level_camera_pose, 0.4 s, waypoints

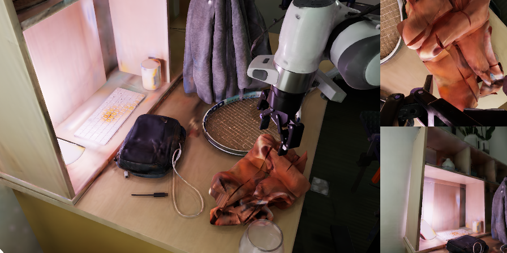R 195 570 619, -7 100 0, 33 3 -95, 86. Camera 761, 0 65 76, 100 0 0
R549643405493600500533503405086

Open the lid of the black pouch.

R530644416479597508573522435086
